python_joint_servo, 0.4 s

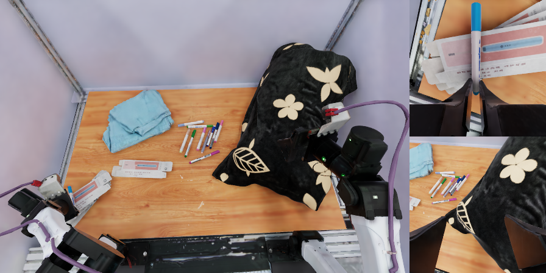R joints 1 51 68 -41 -18 0, 274 -251 333, 86 32 -39, 29 -95 -13, 88. L joints 59 66 33 -31 15 28, 142 484 51, 43 21 -88, 46 -89 1, 12. Camera -34 21 902, 49 -2 -87, -2 -100 1
right.servo_j([0.009, 0.898, 1.194, -0.708, -0.307, -0.001])
right.gripper.move(0.088)
left.servo_j([1.029, 1.155, 0.573, -0.535, 0.258, 0.494])
left.gripper.move(0.012)

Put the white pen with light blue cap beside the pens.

left.servo_j([1.027, 1.108, 0.696, -0.706, 0.258, 0.492])
left.gripper.move(0.003)
